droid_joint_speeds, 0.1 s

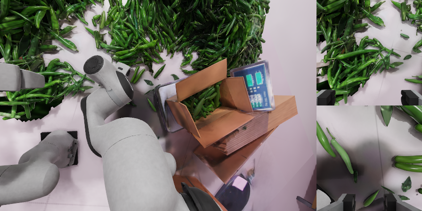R joints -3 -3 24 -155 -17 129 15, 310 -138 140, -26 -37 -89, 90 -44 -8, 33. L joints -1 -38 0 -159 -1 120 45, 326 208 310, -2 -1 -100, -2 -100 1, 78. Camera 307 -121 826, -11 -28 -96, 4 -96 27

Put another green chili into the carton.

[0.20, 0.35, 0.18, -0.19, -0.54, 0.31, 0.53, 0.57, 0.00, 0.00, 0.00, 0.00, 0.00, 0.00, 0.00, 0.00]
